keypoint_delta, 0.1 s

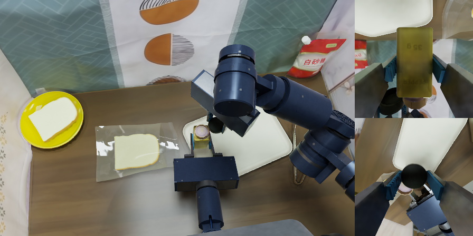R 105 773 307, 0 100 0, 74 0 -67, 43. L 66 852 293, -4 38 92, -100 0 -4, 44. Camera 971, 0 92 39, 100 0 0

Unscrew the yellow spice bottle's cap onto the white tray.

R513538506509501492492500506 L450482487509500499486500499
